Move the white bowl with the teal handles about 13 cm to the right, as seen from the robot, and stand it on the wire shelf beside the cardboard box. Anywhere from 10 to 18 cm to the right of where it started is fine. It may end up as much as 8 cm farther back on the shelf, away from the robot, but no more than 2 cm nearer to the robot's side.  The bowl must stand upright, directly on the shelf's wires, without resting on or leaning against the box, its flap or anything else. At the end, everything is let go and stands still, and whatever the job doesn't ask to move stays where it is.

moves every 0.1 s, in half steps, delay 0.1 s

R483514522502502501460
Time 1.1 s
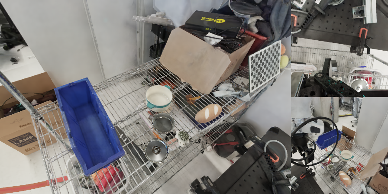C549 R573557284499597476429482432089e636462203

R467526543504504501460
R460532553504506501460
R449538563506508500471
R441540571506510500481
R433540575508512500491
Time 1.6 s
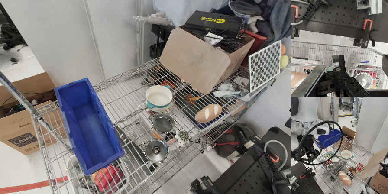C549 R569562291498598479428484432050e632461208

R444530559506510502500
R442530561506510502500
R439532564508512502500
R433534570510514503500
R445528555507512504500
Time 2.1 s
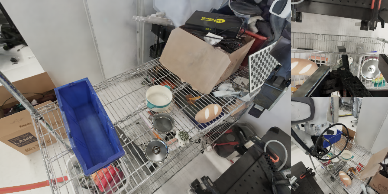C549 R561569302497599485425488436046e624459219

R444530559507512504500
R441532564509514505500
R434536571512516503500
R445528555510512503500
R444532559510512503500
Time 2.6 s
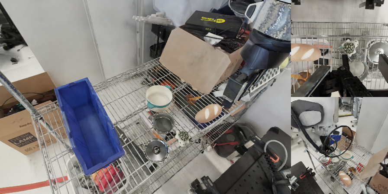C549 R552575313495599491420491440046e617460228

R442534565512514503500
R438536574514516502500
R450530561510512501500
R449532563510512501500
R447534570513512499500
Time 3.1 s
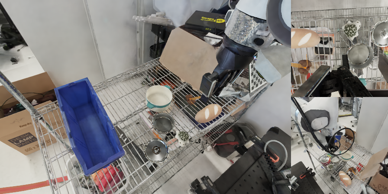C549 R544581322493600497417492445046e611462236

R443538579515514500500
R453530564513512499500
R451532565513512499500
R447534570513512499500
R443536579515512500500
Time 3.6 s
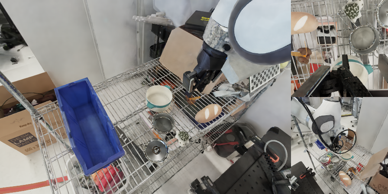C549 R536588333492600504413495452046e603466246

R453530566513510499500
R452534568513510499500
R450534573513512499500
R446536581513512499500
R443540584513512499500
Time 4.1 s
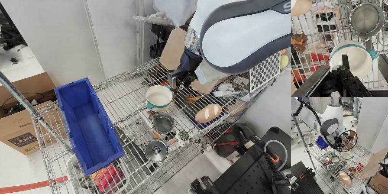C549 R527595343492599511410497457046e595472254

R446538581513510499500
R453534572511508499500
R464522556509506498500
R470516550508504500500
R475510545508504500500
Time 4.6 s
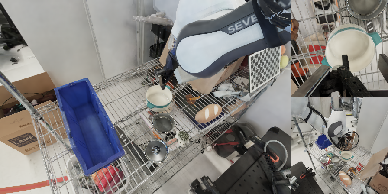C549 R520601353492599515408498461046e588479262

R478508542508504500500
R482508536507504498500
R483508533507504498500
R486504527507502498500
R487502525506502500500
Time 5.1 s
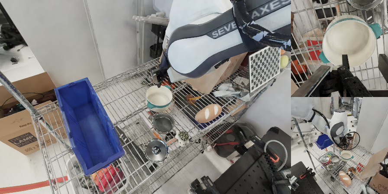C549 R517604357492598517407499463046e585483264

R487502525506502500500
R486502527506504500500
R489502526506504500500
R492502523505502497500
R493500517
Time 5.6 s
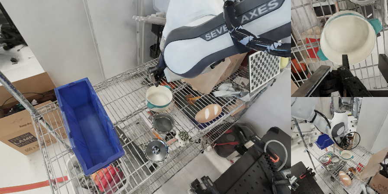C549 R515605360492598517407499463046e584485266

R496498515
R497496512
R499494512
R500496508
R500498506
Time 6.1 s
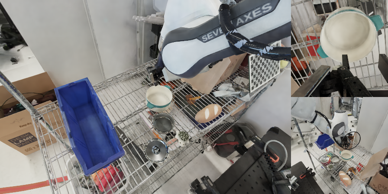C549 R514605361492598519407500464046e583486266

hold
hold
hold
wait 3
R479520500500504500500
R460542501500508500500
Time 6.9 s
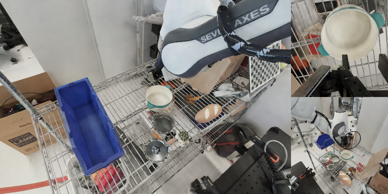C549 R514605362493598520407500464046e582487266

R456546502500508500500
R450562507500510500500
R449570513500512500500
R445576518502514501500
R453584518502514501500
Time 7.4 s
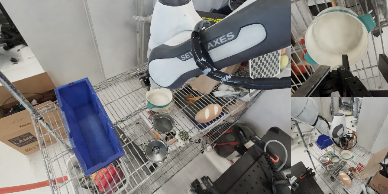C549 R506614361495598519405501470046e576494268

R465582515501512502500
R473574515501510502500
R481550515503506503500
R485540517503504505500
R488532513
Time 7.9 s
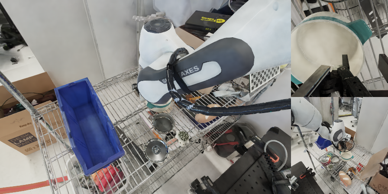C549 R502628362497598519403502476046e570504271

R491530510
R493528509
R493524509
R494516507
R494514507
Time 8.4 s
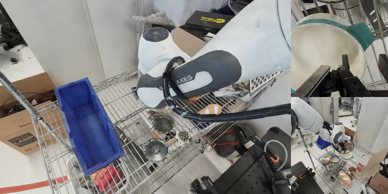C549 R501633362497598520403502476046e569508273

R494516507
R494518507
R494518507
R494512507
R494506507
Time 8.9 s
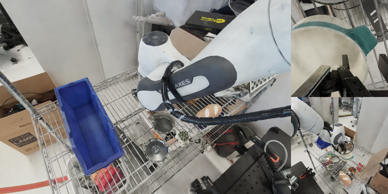C549 R501636362497598520403502476046e568510273

R494502507
R494500507
R495502505
R497502503
hold
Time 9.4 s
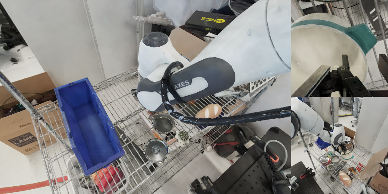C549 R501636363497598521403502476046e568510273

hold
hold
hold
R501500498500498500460
R499500496500498500460
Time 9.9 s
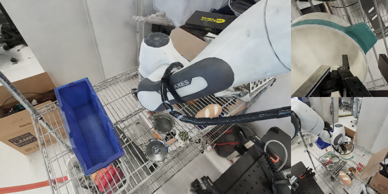C549 R501637364495598521403500477046e568511274

R499498496500498500460
R501498496498498499467
R501498496498498499478
R501498496498498499488
R501498496
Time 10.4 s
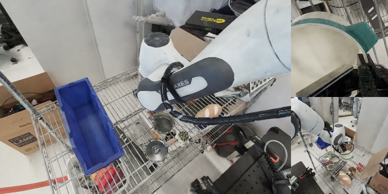C549 R501636364495598521403500477004e568511274

R501498496
R503480497
R504462499
R512448508
R522438517
R522448510
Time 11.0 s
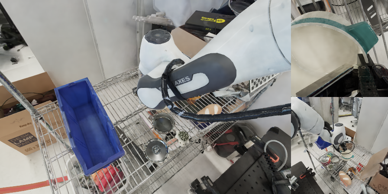C549 R500633365494598521403499476003e569510274

R520462503
R512478493
R508488488
R506490485
R508488488
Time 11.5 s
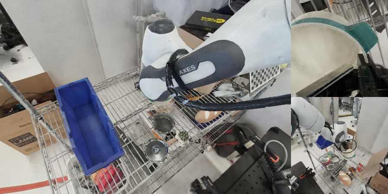C549 R502629367494598521403499476003e571507274

R507488491
R505488495
R505492497
R502498499
hold
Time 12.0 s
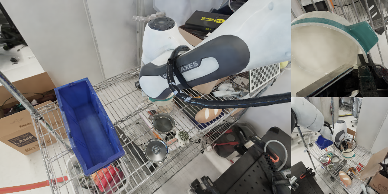C549 R503627366495598520403500476003e571506273

hold
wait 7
R518502526
R536502550
R553502571
R562502584
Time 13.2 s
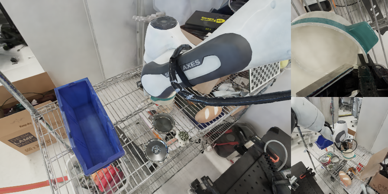C549 R506627368495598520403500476003e572505274

R555504580
R549510576
R540512571
R526514557
R520524549
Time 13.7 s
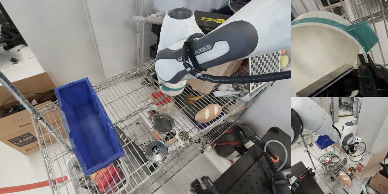C549 R519626382496598521403501477003e577507280

R513532543
R508536538
R503530528
R498532522
R493530517
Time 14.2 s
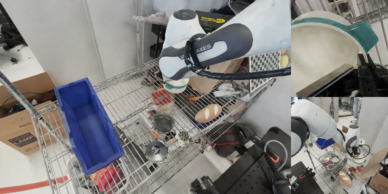C549 R523630387496598521403501476003e579512283

R492530514
R492530514
R492526512
R492526512
R492526512
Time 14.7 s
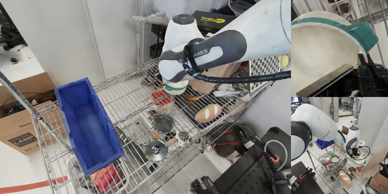C549 R523633388497598520403502476003e579515284

R492526512
R492520514
R492516514
R492512514
R492510512
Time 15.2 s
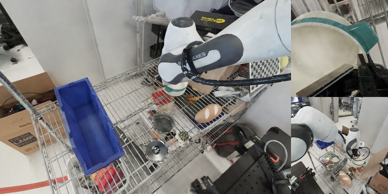C549 R523636388497598520403502476003e578517285

R492510512
R492510512
R493508510
R495508509
R497508503
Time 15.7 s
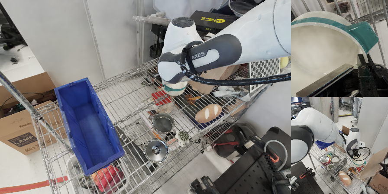C549 R523636389496598520403500476003e579518285

R498508499
R499508498
R499508496
R499506496
R499506496
R499506496
R499506496
R499506496
R499506496
R499506498500502500540
R499506498500502500540
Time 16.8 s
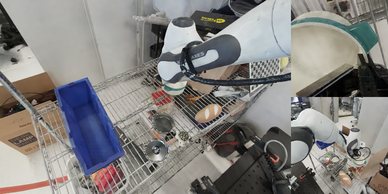C549 R522636390495598520403500476004e579519286

R501504498500502500540
R502490507502500499531
R501456511504500499521
R501432511504500499511
R508400502
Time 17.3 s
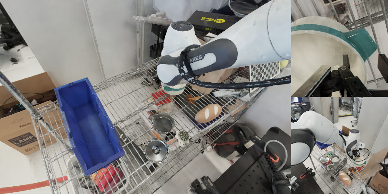C549 R521638389494598520403499476045e578519286

R512374493
R525360476
R537356456496500493500
R544372448494500492500
R545392442492500492500
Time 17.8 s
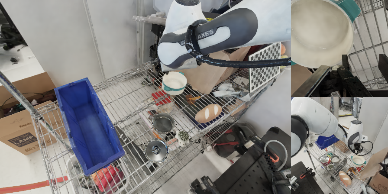C549 R520618392491597523403497477046e580510283

R542430447494500490500
R536462454494500490500
R532482461494500490500
R529492469494500490500
R528490473496500491500
